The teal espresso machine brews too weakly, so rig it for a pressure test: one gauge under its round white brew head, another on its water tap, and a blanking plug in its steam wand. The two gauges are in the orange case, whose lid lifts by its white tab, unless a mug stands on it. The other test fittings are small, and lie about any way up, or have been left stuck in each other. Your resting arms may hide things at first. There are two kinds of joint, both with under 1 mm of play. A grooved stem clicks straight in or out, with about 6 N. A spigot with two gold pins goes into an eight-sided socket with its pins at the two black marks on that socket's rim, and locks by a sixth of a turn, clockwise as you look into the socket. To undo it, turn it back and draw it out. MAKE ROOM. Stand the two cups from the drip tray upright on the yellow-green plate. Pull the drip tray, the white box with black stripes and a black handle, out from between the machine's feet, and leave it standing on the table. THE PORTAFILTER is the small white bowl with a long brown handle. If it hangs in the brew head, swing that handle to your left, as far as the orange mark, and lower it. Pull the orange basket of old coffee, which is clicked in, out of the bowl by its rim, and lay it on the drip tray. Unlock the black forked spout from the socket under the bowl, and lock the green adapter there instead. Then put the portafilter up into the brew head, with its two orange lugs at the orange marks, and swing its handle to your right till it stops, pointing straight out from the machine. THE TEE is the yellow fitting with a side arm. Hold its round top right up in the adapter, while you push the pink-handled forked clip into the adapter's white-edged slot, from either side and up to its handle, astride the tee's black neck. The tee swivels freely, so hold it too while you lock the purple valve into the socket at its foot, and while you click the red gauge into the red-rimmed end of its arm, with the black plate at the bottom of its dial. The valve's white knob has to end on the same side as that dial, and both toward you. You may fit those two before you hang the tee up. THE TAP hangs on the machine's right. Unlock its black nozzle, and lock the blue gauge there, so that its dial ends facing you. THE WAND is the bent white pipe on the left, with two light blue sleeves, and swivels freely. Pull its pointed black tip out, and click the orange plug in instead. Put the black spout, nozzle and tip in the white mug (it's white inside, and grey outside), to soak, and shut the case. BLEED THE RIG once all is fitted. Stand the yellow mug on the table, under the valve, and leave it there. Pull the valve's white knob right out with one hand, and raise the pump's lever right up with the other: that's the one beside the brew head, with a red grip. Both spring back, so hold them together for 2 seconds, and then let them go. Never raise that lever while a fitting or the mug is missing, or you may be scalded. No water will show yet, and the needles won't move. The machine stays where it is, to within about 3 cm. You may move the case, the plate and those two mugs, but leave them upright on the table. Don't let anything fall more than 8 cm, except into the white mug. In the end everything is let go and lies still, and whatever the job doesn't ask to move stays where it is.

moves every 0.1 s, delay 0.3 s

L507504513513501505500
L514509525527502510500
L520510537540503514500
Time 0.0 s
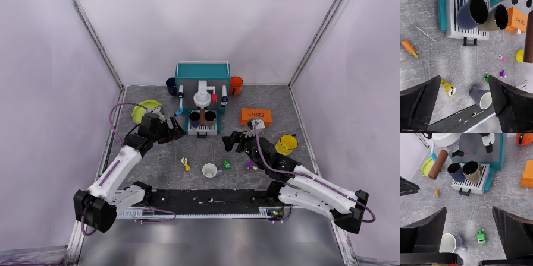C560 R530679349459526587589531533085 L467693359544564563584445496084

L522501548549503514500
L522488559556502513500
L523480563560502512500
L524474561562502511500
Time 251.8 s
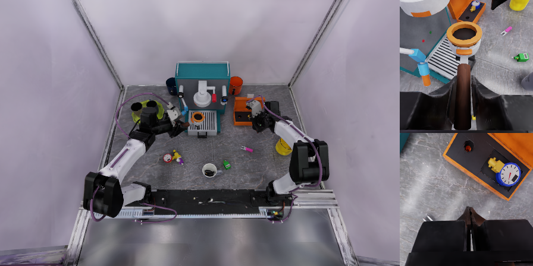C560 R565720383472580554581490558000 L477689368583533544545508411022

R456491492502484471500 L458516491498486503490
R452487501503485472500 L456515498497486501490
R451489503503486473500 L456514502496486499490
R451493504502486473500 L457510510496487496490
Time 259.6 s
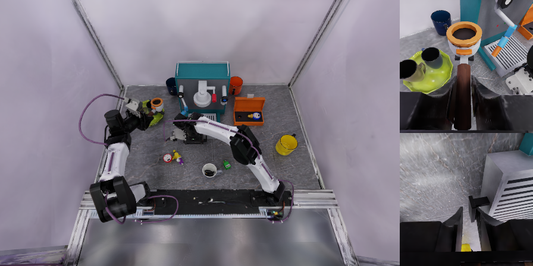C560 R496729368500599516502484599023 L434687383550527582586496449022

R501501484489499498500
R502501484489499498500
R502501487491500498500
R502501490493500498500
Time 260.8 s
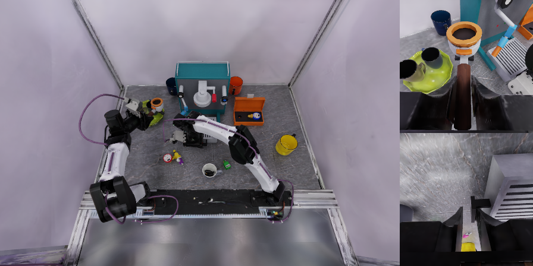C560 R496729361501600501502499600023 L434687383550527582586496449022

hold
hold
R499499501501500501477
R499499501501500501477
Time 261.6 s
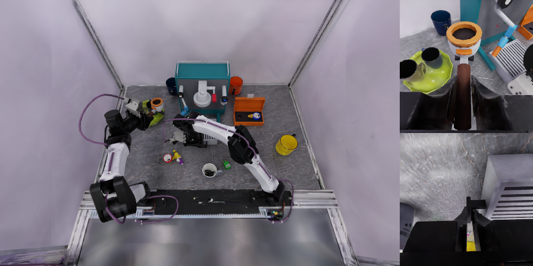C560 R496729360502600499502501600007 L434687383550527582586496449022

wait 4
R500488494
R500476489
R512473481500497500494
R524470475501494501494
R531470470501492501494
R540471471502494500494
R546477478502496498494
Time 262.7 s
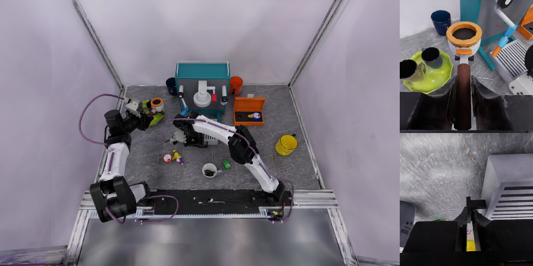C560 R498728359502600498500502600007 L434687383550527582586496449022

R552484481502498496494
R549488486501500494494
R556488487501503491493
R563487488500506489493
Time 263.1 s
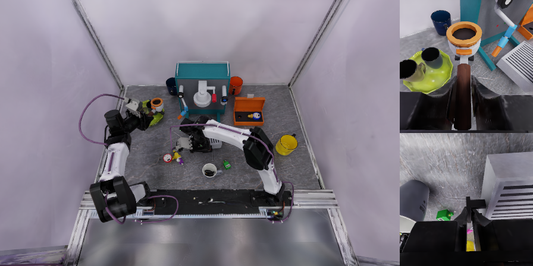C560 R504722349494600499487501599007 L434687383550527582586496449022

R572487488500507488493
R555487493501505492494
R541483495503501497494
R538482497504500499494
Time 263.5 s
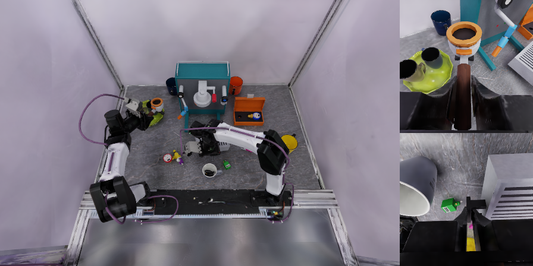C560 R516720344497600497486503599007 L434687383550527582586496449022

R544484495503499499494
R538485498503499499494
R538484500503499499494
R539484501502498498494
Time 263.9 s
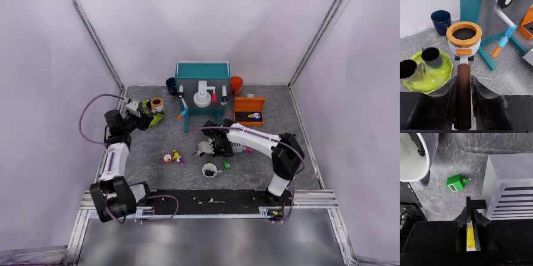C560 R530716341501600497490503599007 L434687383550527582586496449022

R546485501501499498494
R540486501
R540485501501498498494
R540486501501497497494
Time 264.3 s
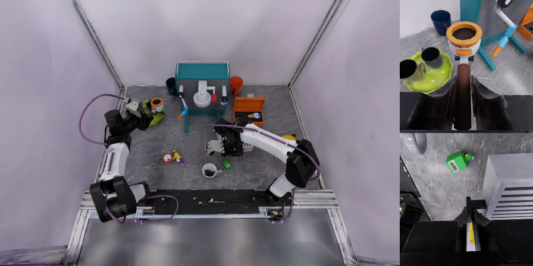C560 R542712340499600499492501600007 L434687383550527582586496449022

R546485502500497497494
R539487502500497497494
R539487503500497497494
R539487504499496497494
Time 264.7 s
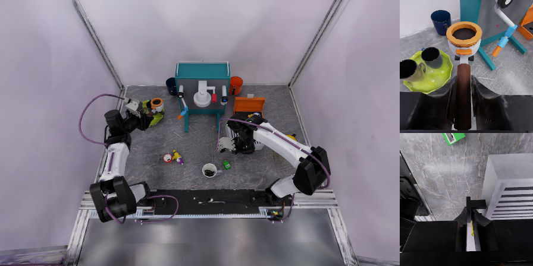C560 R553708341499600500495500600007 L434687383550527582586496449022

R545486507499496497494
R538487506500497497494
R536484509501495498494
R535482513501494498494
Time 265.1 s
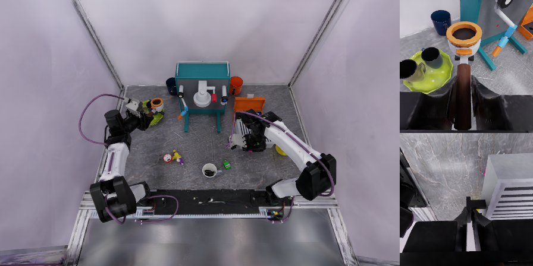C560 R565705343499600499497501600007 L434687383550527582586496449022

R541479518502495499494
R534482516502496499494
R533487517500494498494
R533490519499494498494
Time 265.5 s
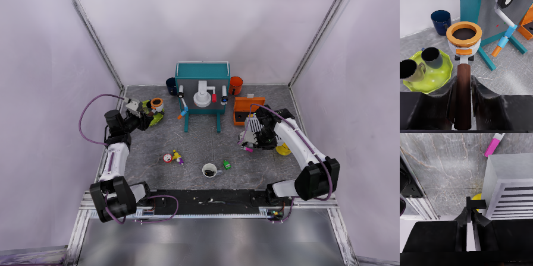C560 R577702345500600498499502600007 L434687383550527582586496449022

R539490524499495498494
R534490521500496498494
R532492523500494498494
R531495525500494498494
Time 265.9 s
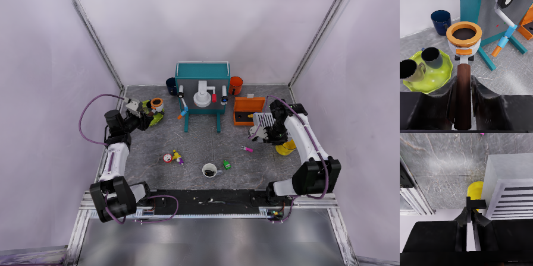C560 R588699349499600499499501600007 L434687383550527582586496449022

R536496531500495498494
R532497526500496498494
R528502529500496498494
R525506533501496498494
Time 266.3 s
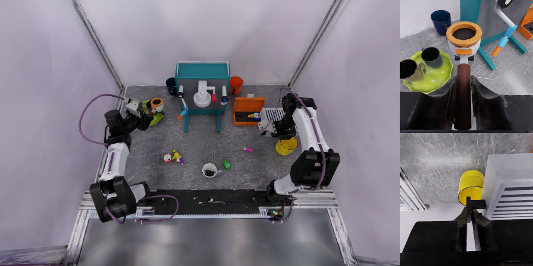C560 R597698355499600499499501600007 L434687383550527582586496449022

R528510540501497498494
R524509534501497498494
R521514535502498498494
R515517535503498497494
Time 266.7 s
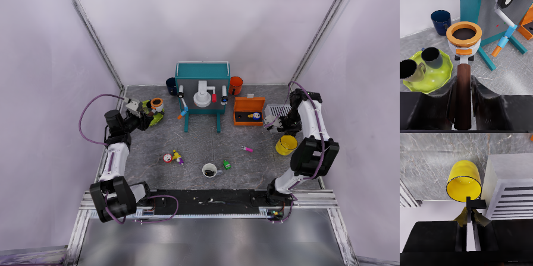C560 R605700362498600496498504600007 L434687383550527582586496449022

R515522541503499497494
R513519536503500497494
R510522535503500497494
R506522532504501497494
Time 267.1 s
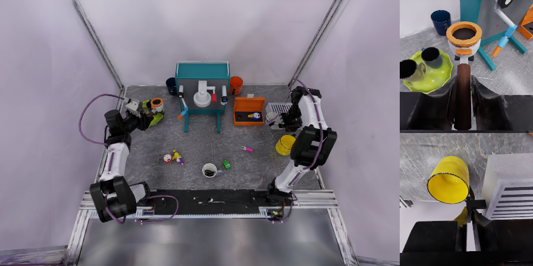C560 R610706370497600495497505600007 L434687383550527582586496449022

R504522531504502497494
R504522530504502497494
R502515525504502497494
R501511521504501496494
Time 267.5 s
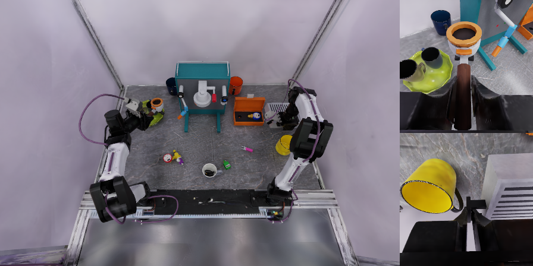C560 R611715377497600494498506600007 L434687383550527582586496449022

R501509517504500496494
R501510515503500497494
R501513511
R501515508
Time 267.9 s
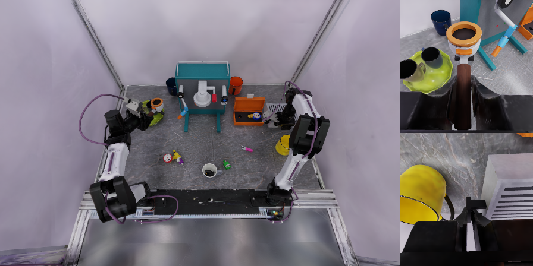C560 R612721382497600496500504600007 L434687383550527582586496449022

R500515506
R499515505
R499515505
R499512504
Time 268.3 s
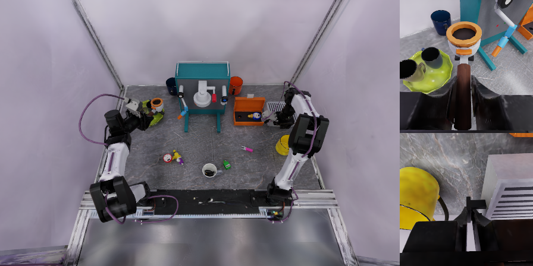C560 R612723384498600498500502600007 L434687383550527582586496449022

R499509504
R499507504
R499506503
R499506503
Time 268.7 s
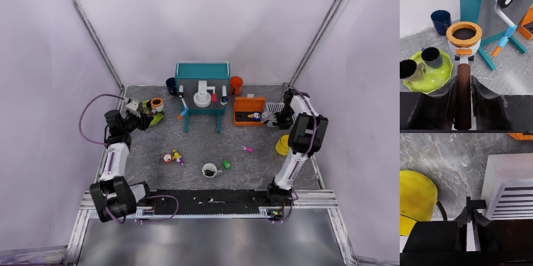C560 R612725385498600498500502600007 L434687383550527582586496449022

R499505502
R500503501
hold
hold
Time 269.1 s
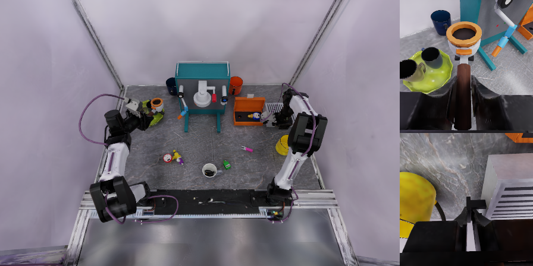C560 R612726385499600498500502600007 L434687383550527582586496449022

R501502500
R501505500
R500507500
R500510499
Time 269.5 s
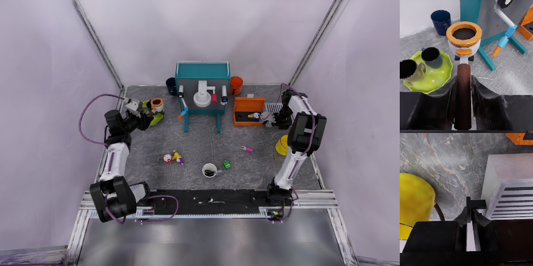C560 R612727386500600498500502600007 L434687383550527582586496449022

R500511499
R500500500
R500500500500500500494
hold
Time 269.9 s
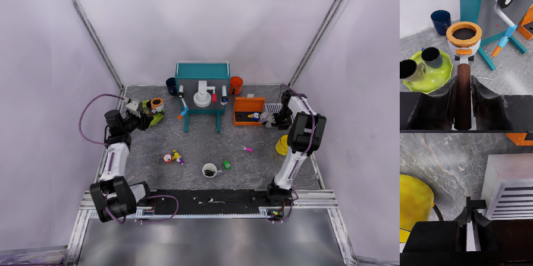C560 R612728386501600499500501600007 L434687383550527582586496449022

hold
R499499499499500500524
R500499499500500500524
R499499499500500500522
hold
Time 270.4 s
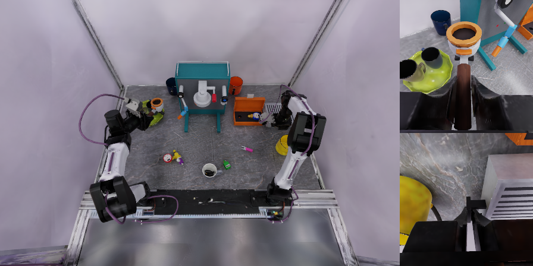C560 R612729386501600499500501600008 L434687383550527582586496449022

hold
hold
hold
hold
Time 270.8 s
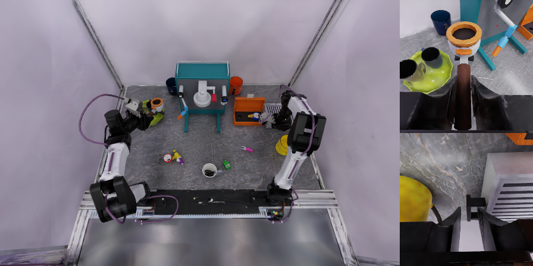C560 R612729386501600499500501600030 L434687383550527582586496449022

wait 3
R500488499
R500477499
R494467499501500502500 L504499496500502500490
R487458500502501503500 L508497492501504500490
R474459497504502507500 L517496484501508500490
R462462492505503510500 L524494478501512501490
R454466489506504513500 L530493473500515501490
R464475491505503511500 L525496479500513501490
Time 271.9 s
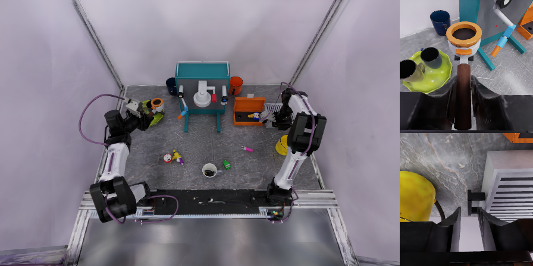C560 R611724386501600498500502600030 L434686382551527582585496448022

R463480488503504512500 L527501481499513500490
R462482488502504513500 L530503482499513500490
R456480486502504514500 L537504480498515500490
R463481489502503512500 L529503483499512500490
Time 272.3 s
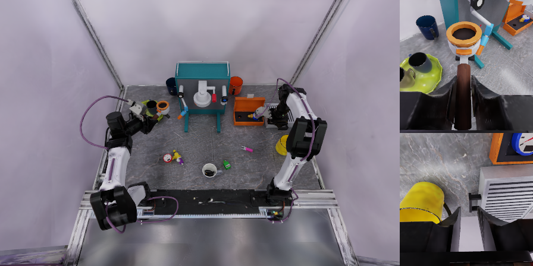C560 R600715385493600504502496600030 L441684376560525576579498438022

R462478489503503513500 L529504485499512500490
R462478488502504514500 L531507487499513500490
R456476487502504516500 L538510485499515501490
R463480489502503514500 L530508489499512501490
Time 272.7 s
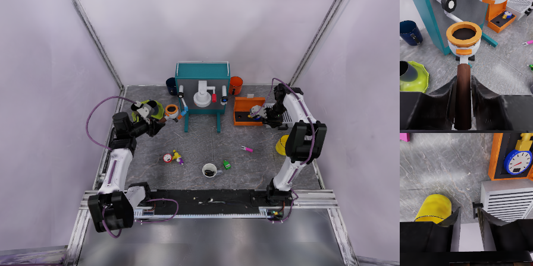C560 R590711382484599506504495600030 L451684372569525567570498429022

R462478488502503515500 L529509492500512501490
R462477487501503515500 L531509494500512500490
R456475486500502517500 L538511493501514500490
R463478489501501514500 L531507495502512500490
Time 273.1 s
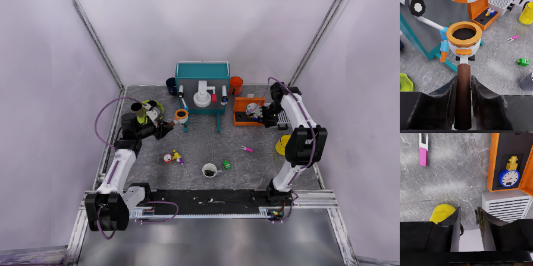C560 R580706379475596508507493600030 L461686367578526557559497420022

R463476488501501515500 L529505497503511500490
R462474488501501516500 L530504499503511500490
R456470487500500518500 L538506497504514500490
R463474489501500515500 L531504498503511500490
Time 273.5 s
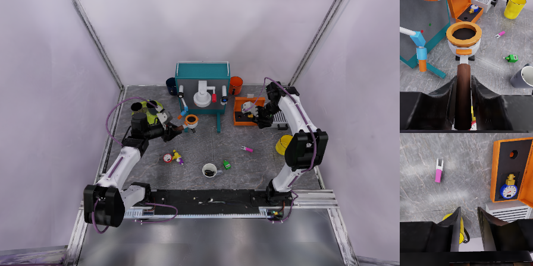C560 R570701376465593508509495599030 L471690364585527545548495412022

R462473489500500515500 L529501500505511499490
R461470490501499516500 L530498501506512499490
R455467488501498518500 L537499500506515498490
R464470491502498515500 L531496500505512498490
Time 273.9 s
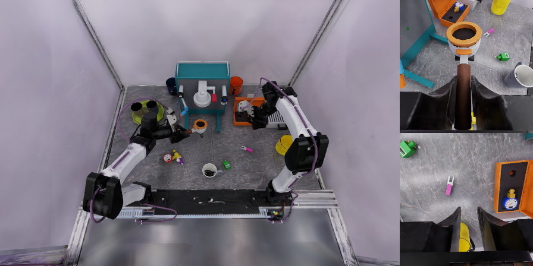C560 R560697372455589507509497600030 L481694362590529533536494407022

R463469490502498515500 L529491502507512497490
R462469489502498515500 L529489503508512497490
R458468488501496516500 L534489503508514497490
R462470490502497515500 L530492502506513497490
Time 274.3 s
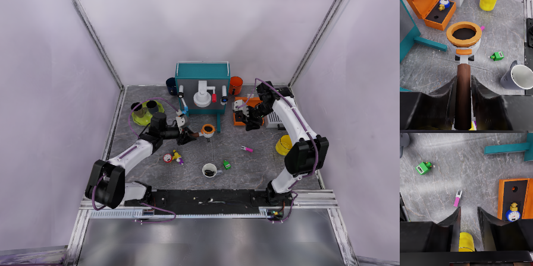C560 R550693368447585504508500600030 L489698360593530522525492404022

R467472493503497514500 L524492502506511497490
R472475495503497512500 L519491503506509497490
R474476496504497512500 L518490503506508497490
R476478498504497511500 L517490503505508497490
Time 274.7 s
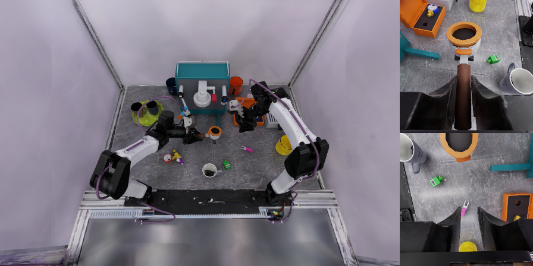C560 R541689364440580500505503600030 L497699359595529512514494401022

R478478500504497510500 L515491503505507497490
R480479501504497510500 L514491503504506497490
R482480501505498509500 L513491502504506497490
R482480502505498509500 L513491502504506497490
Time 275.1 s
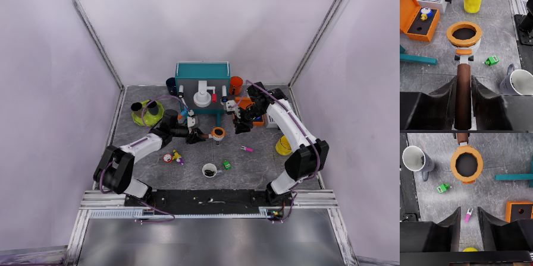C560 R535687361437577497502505600030 L501700359596528506508495400022

R482480502505498509500 L513490503504506497490
R484480502505498509500 L511490503504505498490
R487481503505498509500 L509490503504504498490
R489481504505498508500 L507490502504503498490
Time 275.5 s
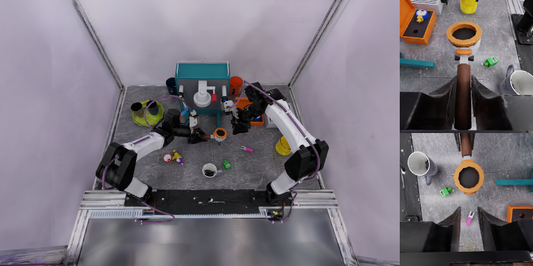C560 R532686360435576496501506600030 L503701359596528503504495400022

R490482504505498508500 L506492502503503498490
R491482505505499508500 L505493502503502498490
R491482505505499508500 L505493502502502498490
R492484505505499507500 L505493502502502498490
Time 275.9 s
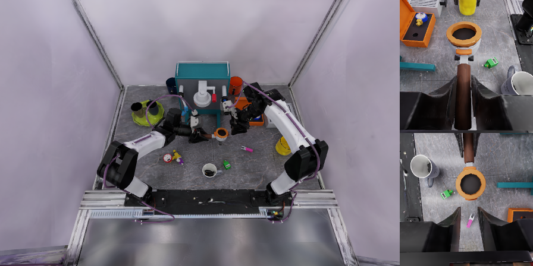C560 R531686359434575495500506600030 L504700359596527501503496400022

R495487504504499505500 L504494502
R498493502502500502500 L502496501
R500499502
R501502501
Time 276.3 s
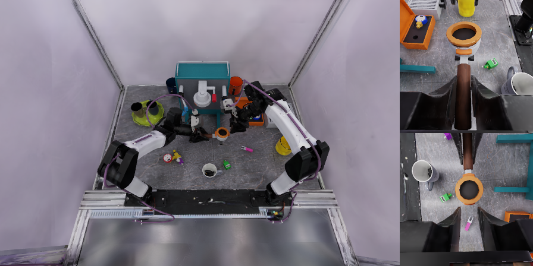C560 R529682360430571497499502600030 L505699360597526500501498400022

R501503501
R501503500
R501503500
R501503500
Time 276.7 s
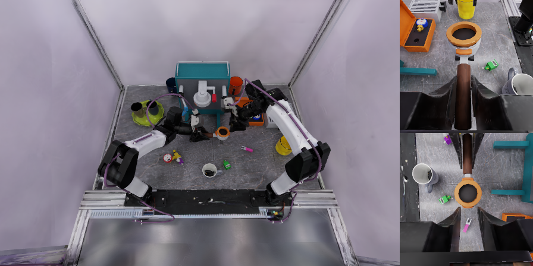C560 R528681360429570498499501600030 L506698360597525500500498400022

R501503500
R501503500
R501503500
R501503500
R501503500
R501503500
R501503500
R501503500
R501502500
R501502500
R501502500
R501502500
hold
